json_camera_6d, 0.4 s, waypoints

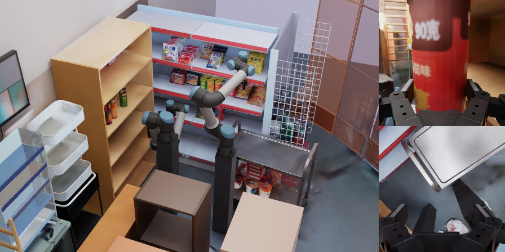R 412 -320 3798, 0 80 60, 47 53 -71, 85. L -346 6 4294, -67 43 -60, -74 -39 54, 64. Camera 2003, 0 -81 -59
{"right": {"position": [0.412, -0.320, 3.798], "rotation": [0.882, -0.280, 0.380, 0.472, 0.528, -0.706], "gripper": 0.085}, "left": {"position": [-0.346, 0.006, 4.294], "rotation": [0.003, -0.811, -0.585, -0.744, -0.393, 0.541], "gripper": 0.064}}

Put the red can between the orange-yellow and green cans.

{"right": {"position": [0.412, -0.320, 3.798], "rotation": [0.882, -0.280, 0.380, 0.472, 0.528, -0.706], "gripper": 0.085}, "left": {"position": [-0.405, -0.098, 4.173], "rotation": [0.003, -0.808, -0.589, -0.590, -0.477, 0.652], "gripper": 0.054}}
